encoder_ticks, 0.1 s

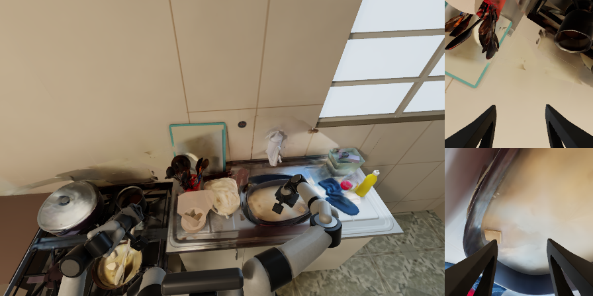R joints -72 59 -79 -71 -29 -35 -59, 427 -411 213, -1 -22 -98, 70 70 -16, 46. L joints 40 66 120 -142 27 -41 -89, 284 262 508, 78 -2 -63, -31 86 -41, 47. Camera -129 -46 1221, 70 -4 -71, -8 -100 -2
1232,2724,1146,1241,1715,1645,1378,46,2506,2803,3411,430,2351,1578,1038,47

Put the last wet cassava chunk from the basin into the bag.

1261,2707,1166,1292,1698,1642,1388,47,2506,2803,3411,430,2351,1578,1038,48
